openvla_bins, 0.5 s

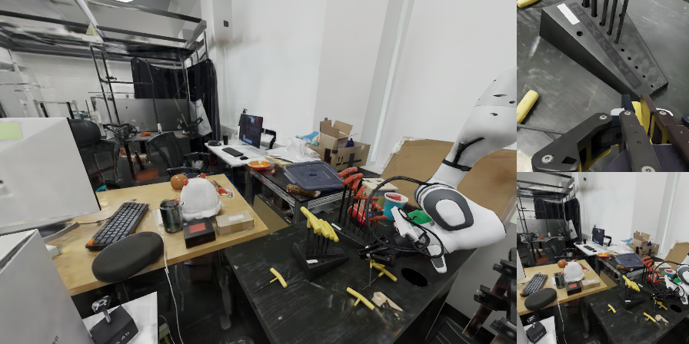R 371 290 664, -72 46 52, 39 -37 85, 13. Camera 569, 1 -93 -36

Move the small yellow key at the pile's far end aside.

96 139 91 134 74 102 0
